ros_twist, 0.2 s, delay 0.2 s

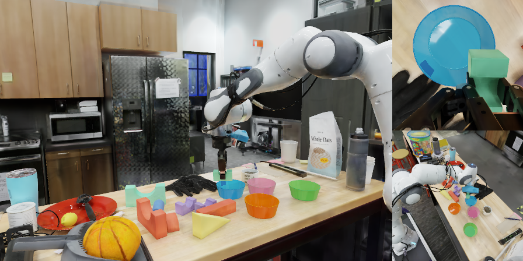R 635 -65 99, -3 -2 -100, -67 74 0, 30. Camera -79 663 440, 76 -63 -15, -64 -77 -2

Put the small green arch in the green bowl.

twist: {linear: {x: -0.081, y: -0.106, z: 0.003}, angular: {x: 0.02, y: -0.01, z: 0.02}}
gripper: {position: 0.000}
